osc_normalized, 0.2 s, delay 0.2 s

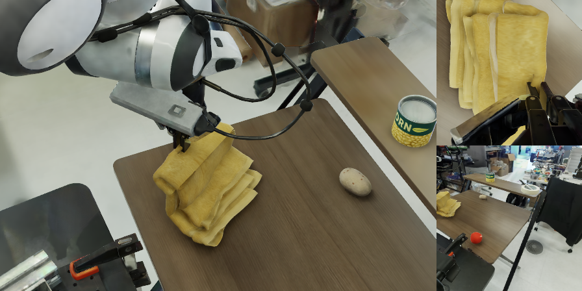R 492 295 106, -3 3 -100, -61 79 4, 9. Camera 244 -400 894, 28 62 -73, 91 -41 0

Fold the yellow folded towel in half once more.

[0.038, -0.059, -0.001, 0.177, 0.119, -0.060, 1.00]
